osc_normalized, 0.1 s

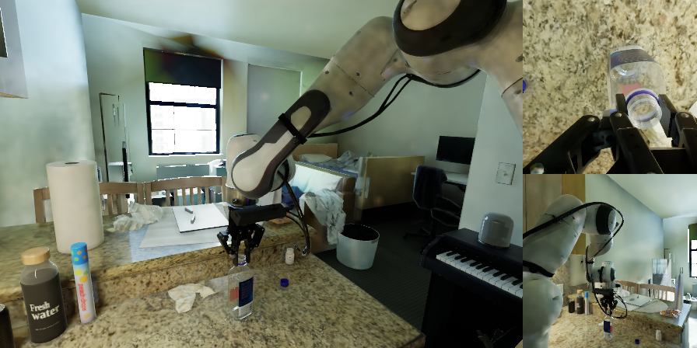R 581 185 165, -1 0 -100, -4 100 0, 34. Camera -15 469 541, 85 -48 -19, -49 -87 3

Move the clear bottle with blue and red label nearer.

[0.000, 0.000, 0.000, 0.000, 0.000, 0.000, 0.99]
